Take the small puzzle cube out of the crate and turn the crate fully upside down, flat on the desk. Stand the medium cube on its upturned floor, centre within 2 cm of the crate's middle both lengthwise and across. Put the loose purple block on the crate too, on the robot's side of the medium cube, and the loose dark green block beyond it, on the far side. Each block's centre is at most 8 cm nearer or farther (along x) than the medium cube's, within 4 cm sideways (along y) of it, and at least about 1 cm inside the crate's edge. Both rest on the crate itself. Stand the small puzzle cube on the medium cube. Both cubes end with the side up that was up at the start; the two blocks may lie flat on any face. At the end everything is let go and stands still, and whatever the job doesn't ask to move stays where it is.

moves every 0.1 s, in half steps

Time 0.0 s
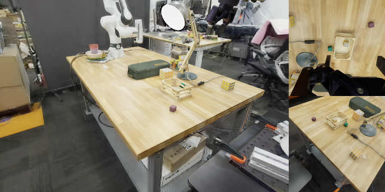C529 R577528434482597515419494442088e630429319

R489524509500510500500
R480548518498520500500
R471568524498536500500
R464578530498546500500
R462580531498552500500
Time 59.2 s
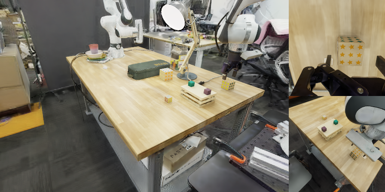C529 R630600476498600500412498452086e612456390

R510514503
R506508503
hold
hold
R498496502
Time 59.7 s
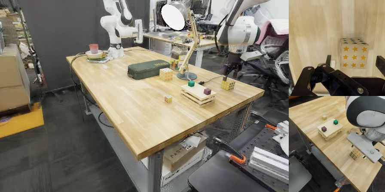C529 R631601476500600499412499453086e612458391

R498496500
R498496500
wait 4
R498498498
R494516499502500502500
R492534501502502502500
R492540499
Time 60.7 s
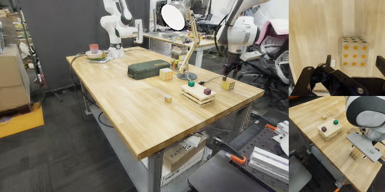C529 R631602477500600500412500453086e612458392

R495546495
R497538496
R498528498
R498518500
R496512501
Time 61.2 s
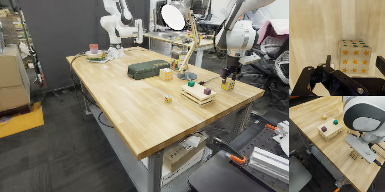C529 R631606476501600500412500453086e612460393

R496512501501504504460
R496512501501504504460
R498510500500502502460
R500508500500500502460
R500506502500500502460
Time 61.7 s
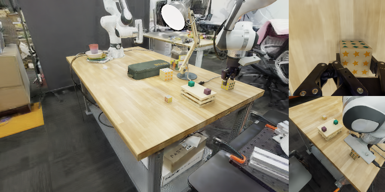C529 R630607476499600500411499455054e612461394

R499502504500500500460
R500502502500498500460
R500502502500498500460
hold
hold
hold
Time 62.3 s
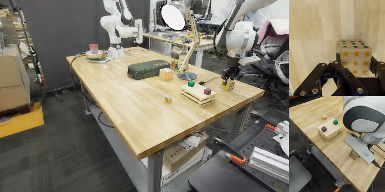C529 R630607476499600500411499455054e612461394

hold
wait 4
R487474492
R476444485
R453430472
R435418455498498500490
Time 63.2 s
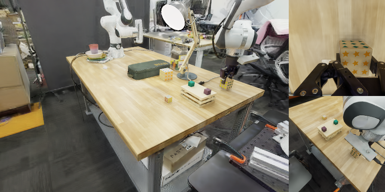C529 R627605477498600501412499453054e611459392

R424418436
R421424423
R424432416
R429438412
R433442413497502496490
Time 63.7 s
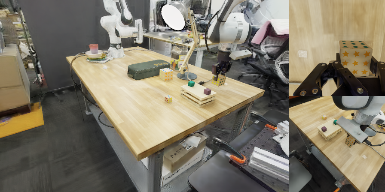C529 R610597470497600501412498452054e606451384

R432442415
R434444417
R434444419
R434444421501502496490
R433446423
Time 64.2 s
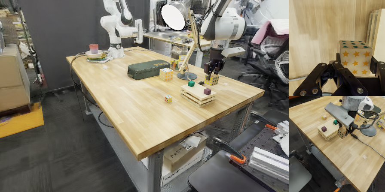C529 R595591460498600500413498451054e601445376

R433450423
R433454423
R437464425500502498490
R444474430
R459480440
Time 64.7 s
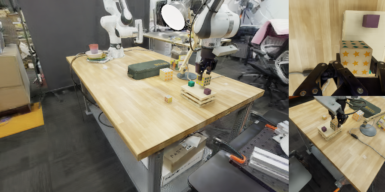C529 R580588451498600499413497450054e598441369

R470490448
R480498455
R485500460
R486502466
R490500470
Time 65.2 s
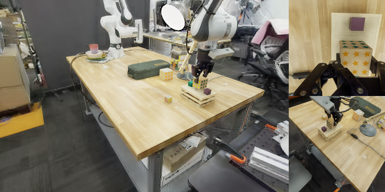C529 R575589446498600499413497450054e597441368

R491502473
R495500475
R498504482
R500508486
R502508488
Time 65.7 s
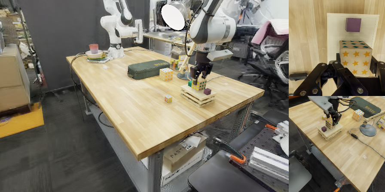C529 R573591445498600499414498450054e596441368

R502504488
R502500488
R501496490
R501494490
R502494488
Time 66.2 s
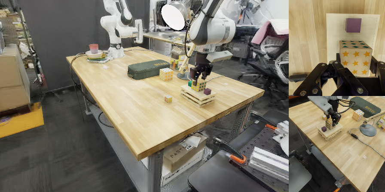C529 R573592445498600500413498451054e595442369

R504494488
R504494488
R504494488
R505494491
R505494495
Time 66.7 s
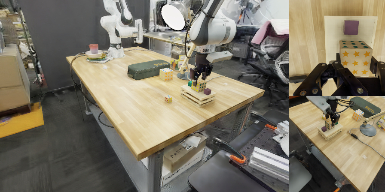C529 R573592443499600500413499452054e595441368

R504494499
R504496502
R501496504
R499498504
hold
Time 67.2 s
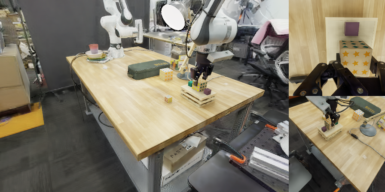C529 R574592443499600500413499452054e596441367

hold
hold
R500500502500498500531
R500500502500498500531
R486468500500498500531
R472436500500498500523
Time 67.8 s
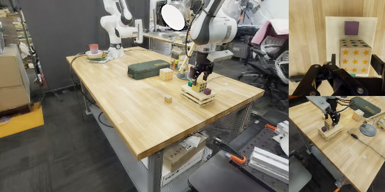C529 R573590444499600500413499451075e596440367

R448424495500500500514
R430422493498500500505
R419450490
R415480489
R414514491
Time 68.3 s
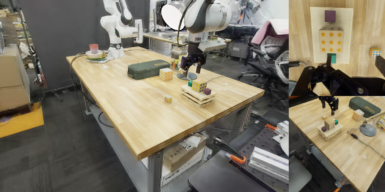C529 R560579442498600501413499450085e596437360

R416536493
R417556499496502498477
R419568504498502498477
R421578506498502498480
R420584508500502500490
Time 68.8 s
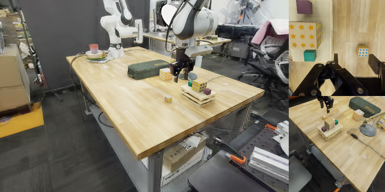C529 R546585439499600500414500449062e589441363

R442568511
R448568511
R454564510
R455562508
R463550507
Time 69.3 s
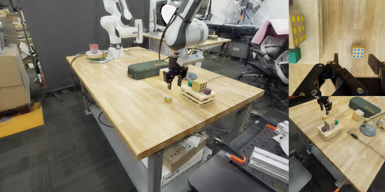C529 R539594439500600501414501449061e582447367

R467548506
R471546506
R473544505
R473544505
R473542503
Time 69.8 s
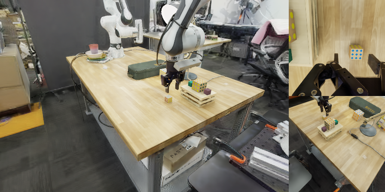C529 R537599439500600501414501449061e579450370

R475540503
R475540503
R475538503
R479532503
R481528504
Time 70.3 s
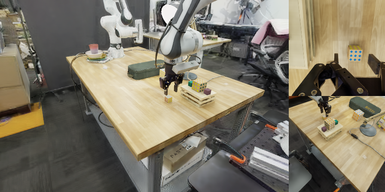C529 R535602439500600501414501449061e578452371

R483522504
R484520502498504504500
R484520502498504504500
R484520502498504504500
R488520502
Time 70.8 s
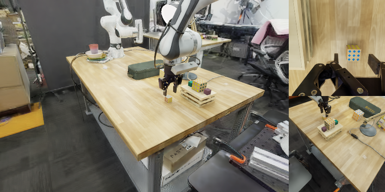C529 R534603439500600500413500450061e577453372

R494514503
R498508504
hold
R502496502
R502494500
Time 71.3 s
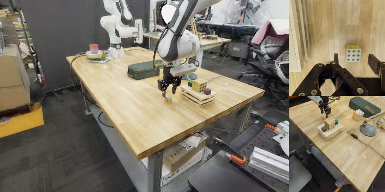C529 R533605440499600500413499451061e576455373

R502496498
R502496496
R502496496
R502496496
R502496496
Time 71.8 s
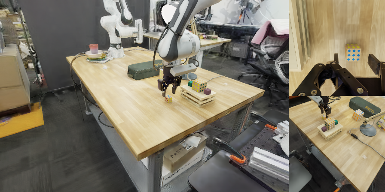C529 R533605440499600500413499451061e576455373

R502496496
R502496496
R496512498
R490530497
R492538497
R494544497
R498538502
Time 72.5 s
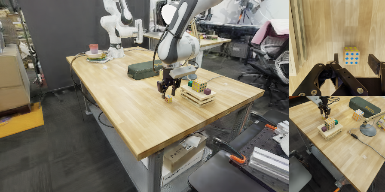C529 R532608438499600500413499450061e575456374

R499530504
R497520508
R495514507
R495512507500500500460
R495512507500500500460
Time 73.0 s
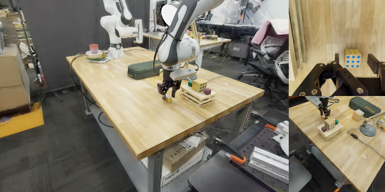C529 R533610438499600500413499450054e575458374

R495512507500500500460
R497512506500500498460
R498508504500500498461
R500502502500500500470
R502498500500500498471
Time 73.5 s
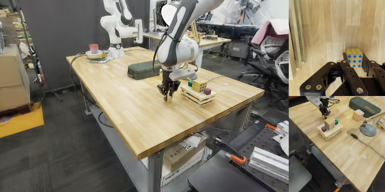C529 R532611439499600500413499450029e574458375

R502498498500500498471
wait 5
R502500498
hold
hold
R514468500
R526436501
R546402500
R565374496
R580366488
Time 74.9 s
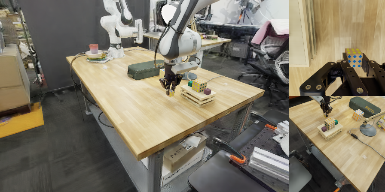C529 R536601442500600501413500451029e578453372

R591368481
R594384478
R596400478
R594412478
R591420479
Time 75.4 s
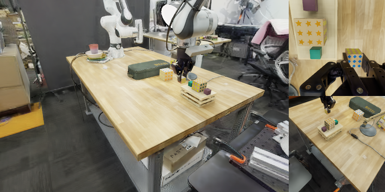C529 R551583443500600501413500452029e590441363

R589430481
R589436483
R591454483
R587470485500498502490
R569484485
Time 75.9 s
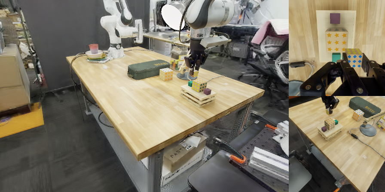C529 R565575443500600500412500452029e599436358

R554500485
R540510487
R532516490
R525518493
R523516497
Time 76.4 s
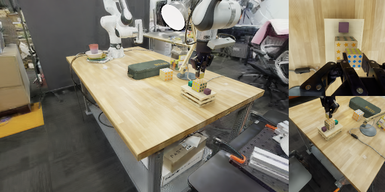C529 R572578441500600499413500452029e600435358

R518514500
R511514505
R507516511
R502516512
R500516514
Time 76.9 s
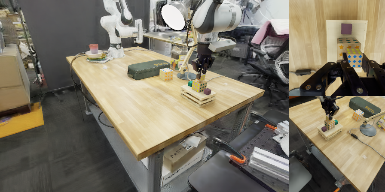C529 R573580441500600500413500451029e600436359

R500510512
R498506512
R498502512
R498500512
R499500510
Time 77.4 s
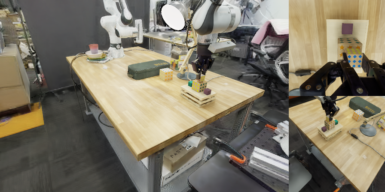C529 R573581442500600500413500451029e599436360

R499500510
R499502508
R499502506
hold
hold
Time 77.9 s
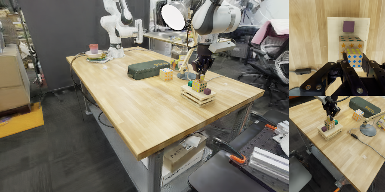C529 R573581443499600500413499451029e599436361

hold
hold
hold
hold
R500498498500500500531
R500498498500500500531
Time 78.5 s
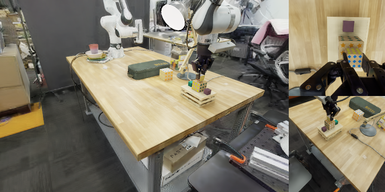C529 R573581443499600500413499451033e599436361

R500476498498500500531
R500454498500500500523
R501424496498500500514
R503400490
R508382487498502498527
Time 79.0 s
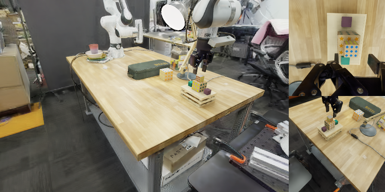C529 R571573445498600501414498450061e602435358

R512374485498502498528
R512406483499504496525
R514442482499504496516
R514474482497504496506
R514494482497504494500
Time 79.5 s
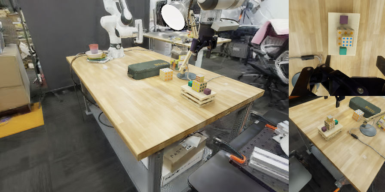C529 R571560445496600501414498450088e608431350

R514500484497504494500
R514498486497504494500
R510498487
R505496489
R501496492
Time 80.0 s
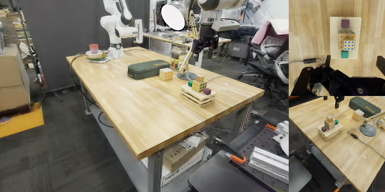C529 R573560444499600500413499451088e608431350

R499494494
R501496496
R500496498
hold
hold
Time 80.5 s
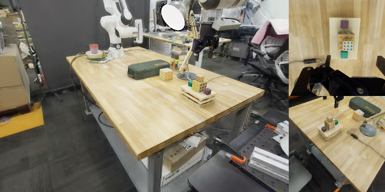C529 R573560443499600500413499451088e608431349

hold
hold
hold
hold
hold
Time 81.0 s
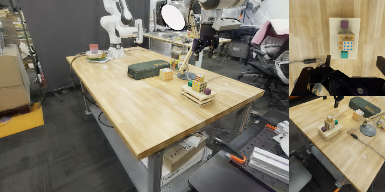C529 R573560443499600500413499451088e608431349

hold
hold
hold
hold
hold
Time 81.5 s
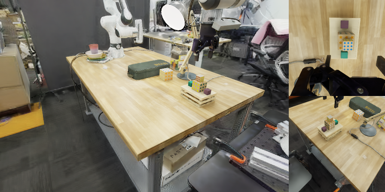C529 R573560443499600500413499451088e608431349

hold
hold
hold
hold
hold
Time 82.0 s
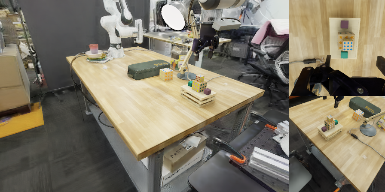C529 R573560443499600500413499451088e608431349

done
